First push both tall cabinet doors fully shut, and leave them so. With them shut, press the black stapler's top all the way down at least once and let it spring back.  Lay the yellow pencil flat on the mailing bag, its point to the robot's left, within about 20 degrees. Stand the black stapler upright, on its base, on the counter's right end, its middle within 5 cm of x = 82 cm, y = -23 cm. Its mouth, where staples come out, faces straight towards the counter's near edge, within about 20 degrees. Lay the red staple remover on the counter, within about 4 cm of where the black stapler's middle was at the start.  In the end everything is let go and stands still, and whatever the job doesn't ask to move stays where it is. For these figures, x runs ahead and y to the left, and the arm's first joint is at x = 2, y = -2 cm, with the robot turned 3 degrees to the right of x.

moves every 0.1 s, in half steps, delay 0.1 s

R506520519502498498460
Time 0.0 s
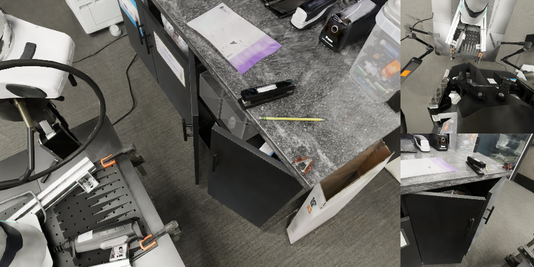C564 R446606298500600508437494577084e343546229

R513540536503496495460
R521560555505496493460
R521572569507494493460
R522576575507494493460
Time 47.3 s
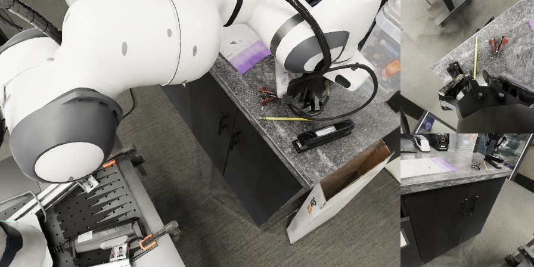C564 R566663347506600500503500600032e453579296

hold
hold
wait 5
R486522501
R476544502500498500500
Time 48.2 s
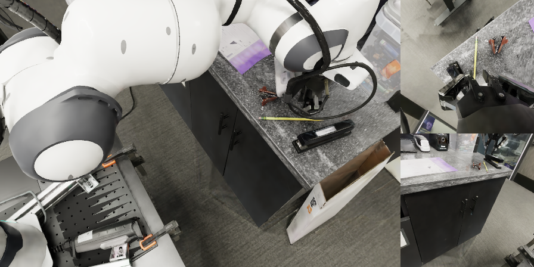C564 R566663347507600499503500600032e453579296

R476570502
R482586503
R491574504
R499558504
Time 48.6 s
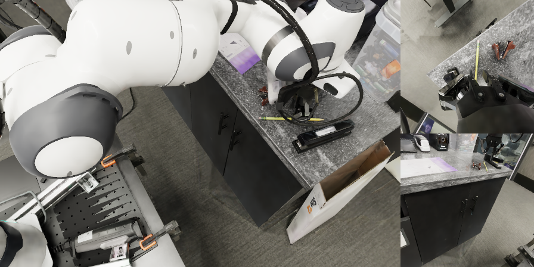C564 R563672347505600498503502600032e453579297

R503542506503498495500
R505532507505498495500
R506520509505498495500
R506512509503498495500
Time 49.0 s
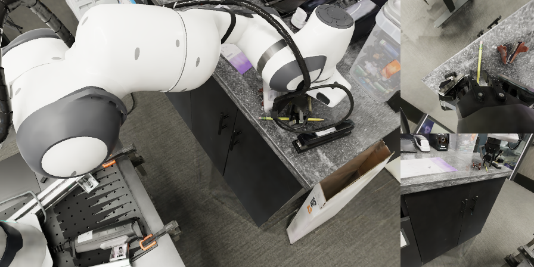C564 R562679346505600498503502600032e453580298

R506506509503498495468
R506504509503498495468
R508504509503498495470
R508504509503498495480
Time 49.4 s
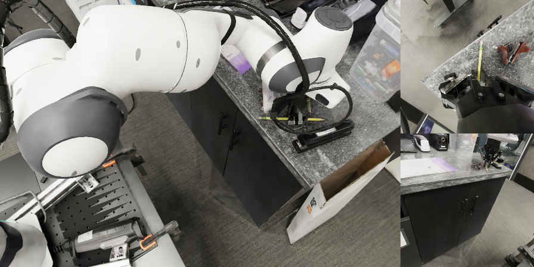C564 R562680346505600498503502600016e453581298

R505504507504498497489
R501506506502498498494
R500506502502498500494
R498504500502498500494
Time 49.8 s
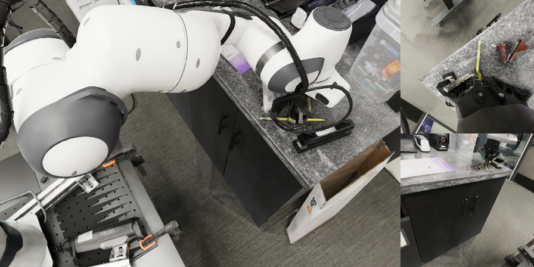C564 R563679347507600499503501600006e453581298

R498504498
R498504498
R497504496
R497504496
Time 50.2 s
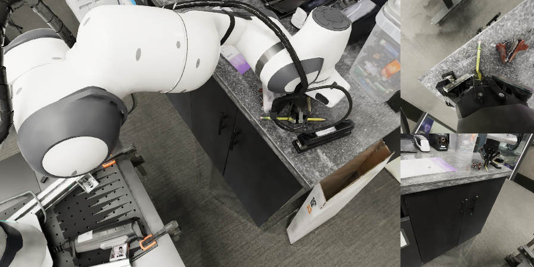C564 R563679348507600500503500600006e453581298

R497478496
R497452496
R497426496
R495402497
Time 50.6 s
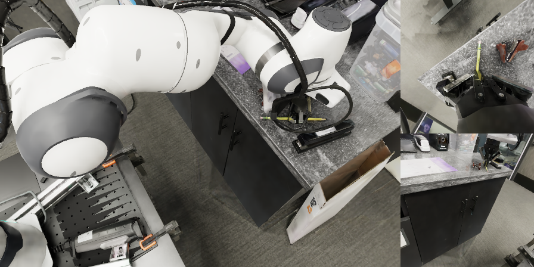C564 R564679348508600500502499600006e453580298

R493414495
R490436492
R490460490497500505494
R490478490495500505494
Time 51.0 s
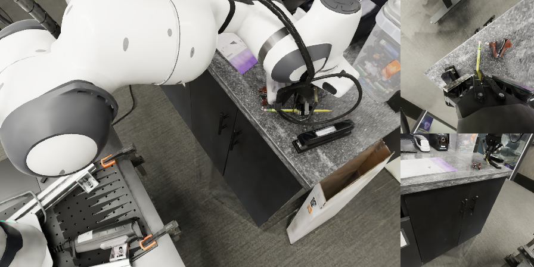C564 R564669348509600502502498600006e452576297

R490484490495500505494
R495482493
R501482494
R503484495
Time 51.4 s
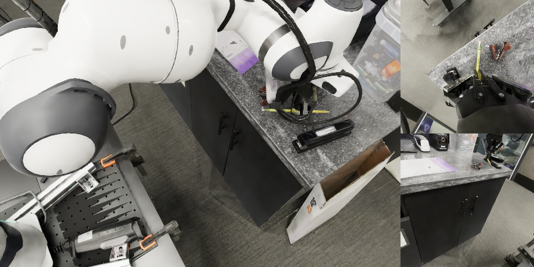C564 R562669348506600501502499600006e451575297

R506492497
R507498497
R506504499
R506504499
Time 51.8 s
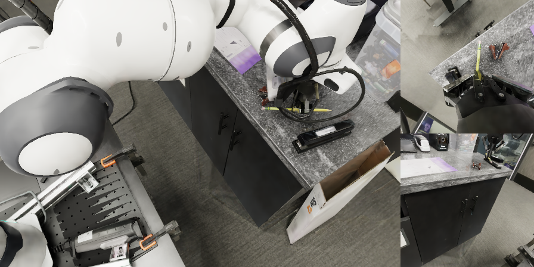C564 R562666347506600500502500600006e451574296

R504506501
R504506501
R505506503
R505504503
R505504503
R502502502
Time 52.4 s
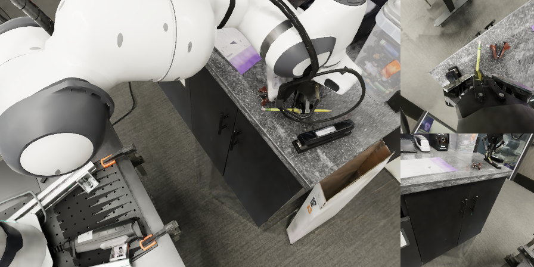C564 R563667347506600500502500600006e451575297

hold
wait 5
R492496512500492498494
R486494525500482498494
R476488543497468496494
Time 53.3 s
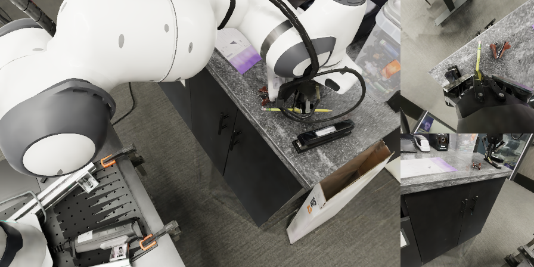C564 R563667348507600499501501600006e451575297

R468482559499456494494
R464478568499448492494
R462474568499446492494
R462476566499444492494
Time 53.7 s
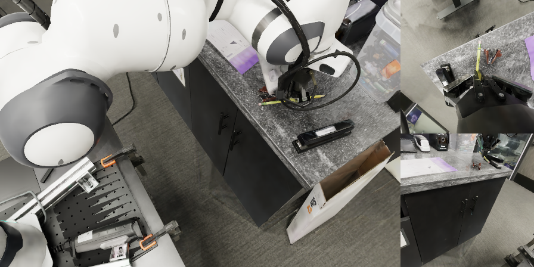C564 R559666356509600499481503598006e450575299

R459480563499444492494
R459486561500444492494
R457490561500444492494
R455492561501444494494
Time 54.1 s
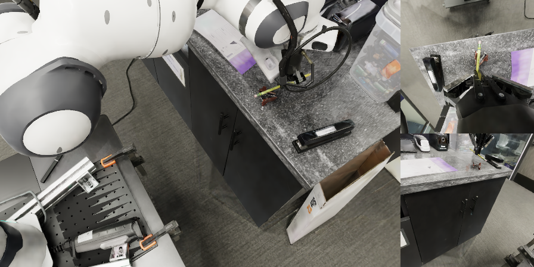C564 R555663366512599499456506590006e447574302

R455494561499444494494
R455496561499442492494
R457498561499442492494
R457500563500442492494
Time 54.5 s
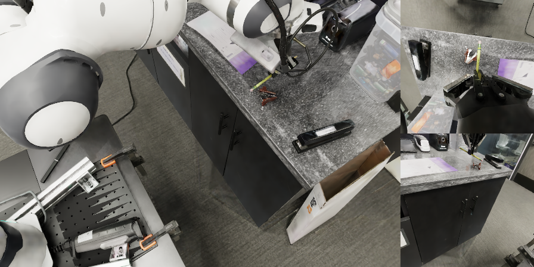C564 R549664376515599501434509575006e445573304

R457500563500444492494
R457500563500444492494
R457500563499444492494
R457502565499442492494
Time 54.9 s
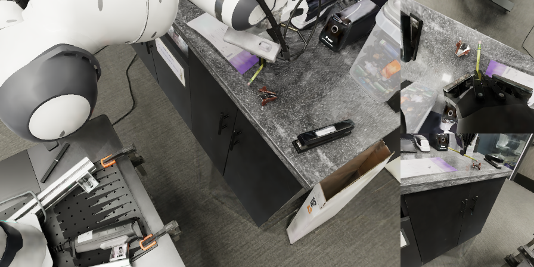C564 R544664386516599504417512554006e444573306

R460504567500442492494
R464506568500442492494
R466510569500442492494
R467510571500444492494
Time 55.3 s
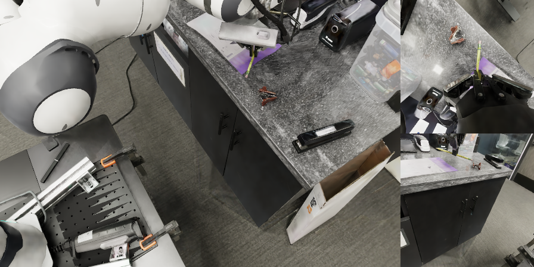C564 R537664395517598506406515530006e442574308

R469510575502444489494
R472508579502444489494
R472506581502442489494
R475506582502442491494
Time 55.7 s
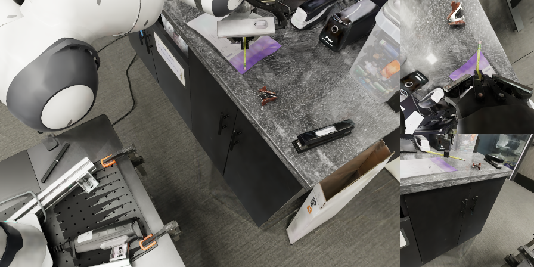C564 R531666404518598509402518503006e441575310

R475506582502442491494
R475506582502444491494
R475506582502444491494
R474516580502446491494
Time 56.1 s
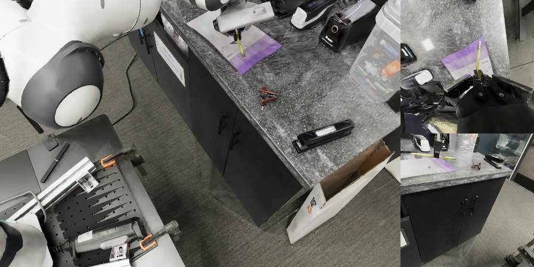C564 R526667414518598513405521476006e441580313

R474526576501446494494
R484542556501462496494
R493554538502476498494
R502552522504486497494
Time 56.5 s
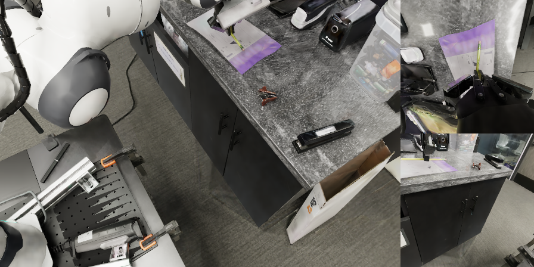C564 R522671422517597516413523456006e440586316

R505542517504492497494
R507522517506494497494
R506504519507494497494
R506496519507496497524
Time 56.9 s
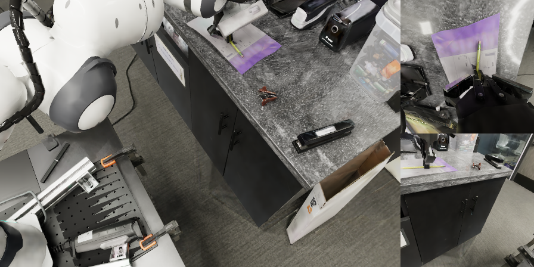C564 R522678422517598515414522453006e441591318

R504496520507496497524
R503496518507496497523
R503496518506496497514
R501498514506496499505
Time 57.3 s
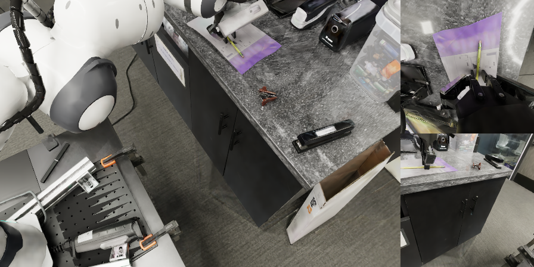C564 R522678423517597516415523453027e441591318

R500498510
R501500506
hold
hold
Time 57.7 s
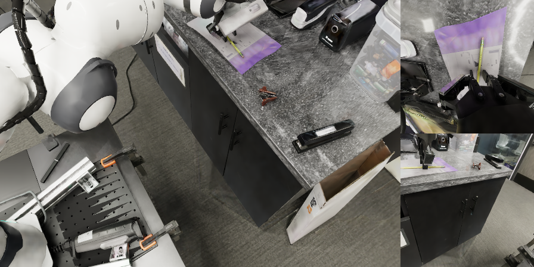C564 R522678425518597518416524452030e441592318

hold
hold
hold
R498478498
R498458500
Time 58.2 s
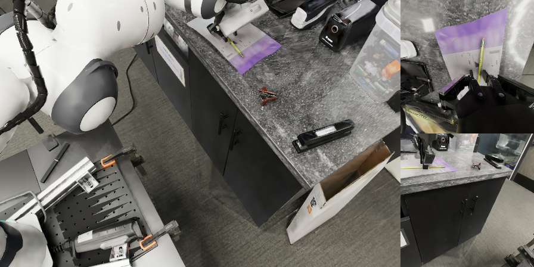C564 R523678425518597518416524452030e441592318

R489426494498500500540
R477402484496500501540
R455386466494500503540
R435382447493500503540
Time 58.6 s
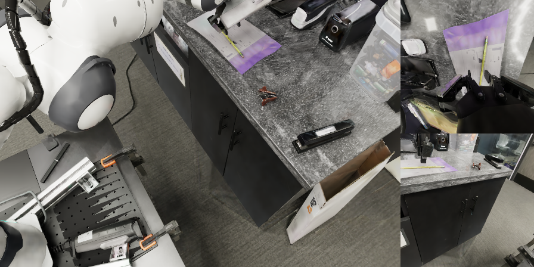C564 R523669427519596521416527452045e441588317

R427398436491502506534
R426416431491504506525
R441450436491506506517
R455478445491506506508
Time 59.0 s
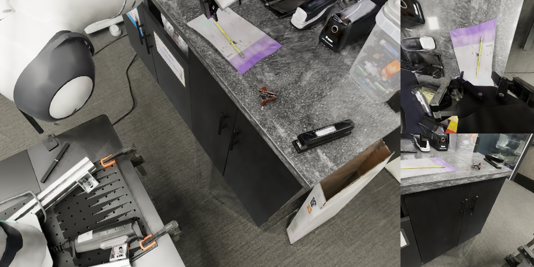C564 R518654425520596522418528450080e438575313

R467498455493506507500
R475506464495508507500
R478504470497508505500
R481500475497508505500
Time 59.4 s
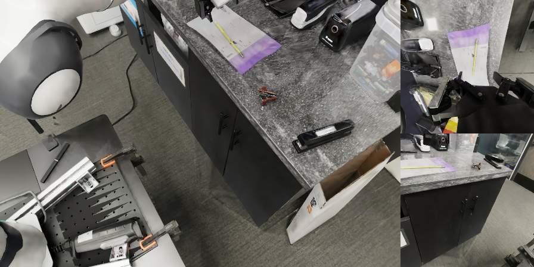C564 R515652422519596519418526450084e436569311

R482496479499506504500
R484500483
R490506488
R495508493
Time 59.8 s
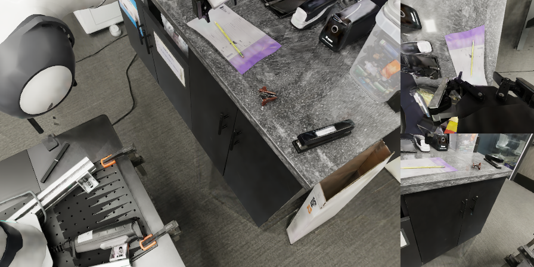C564 R513651419518597519416525452084e435566309

R500508500
R503506504
R505502505
R505500505
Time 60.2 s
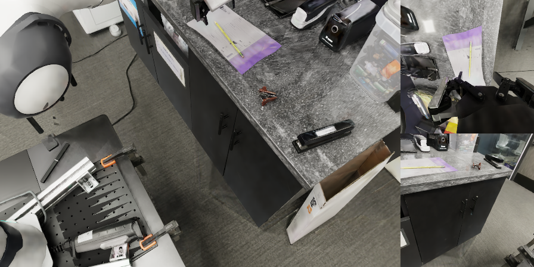C564 R512652418517597518415524452084e435565309

R503500507
R503500506
R503500506
R503500506
R503500506
R503500506
R503500506
R501502506
R501504504
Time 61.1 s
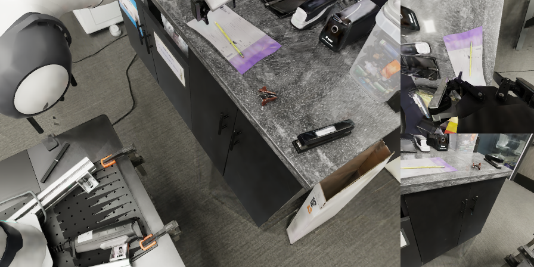C564 R513652418517597518415524452084e435565309

R501504504
R500504502
hold
hold
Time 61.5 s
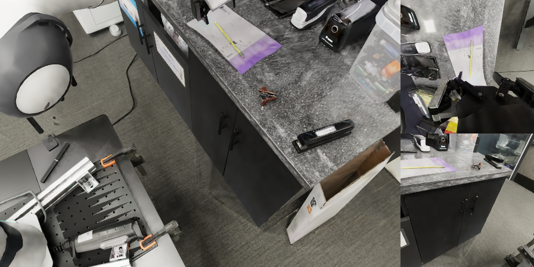C564 R513652419517597518416524452084e435566309

hold
hold
hold
hold
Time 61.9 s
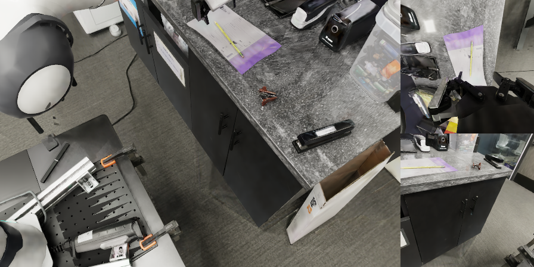C564 R513652419518597518416524452084e435566309

hold
hold
hold
hold
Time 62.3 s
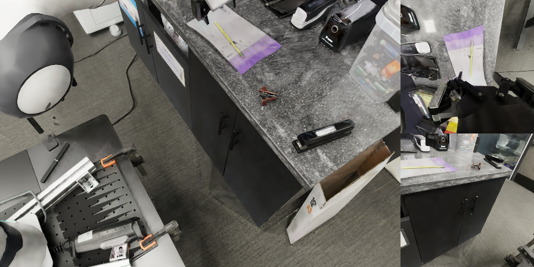C564 R513652419518597518416524452084e435566309

hold
hold
hold
hold
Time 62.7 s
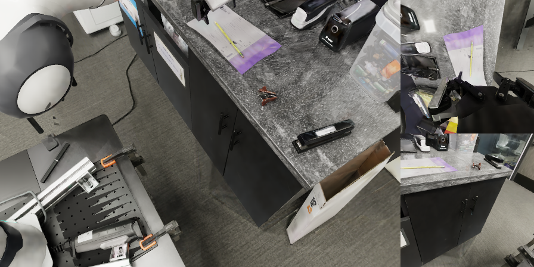C564 R513652419518597518416524452084e435566309

done
